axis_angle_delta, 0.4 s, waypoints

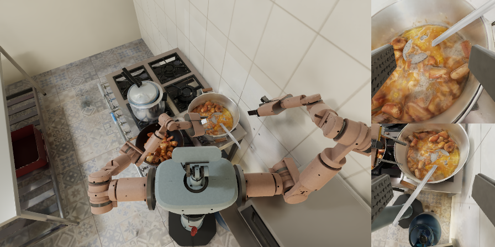R 417 -356 466, 42 38 -83, 55 -83 -10, 82. L 484 -119 219, 39 -69 -62, -92 -27 -28, 76. Camera -199 32 1391, 51 0 -86, -3 -100 -2

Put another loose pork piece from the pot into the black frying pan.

right position: 0.0 0.0 0.0
left position: 6.6 4.4 -1.9; rotation: 0.28 0.73 0.62 22.2; gripper: 7.6
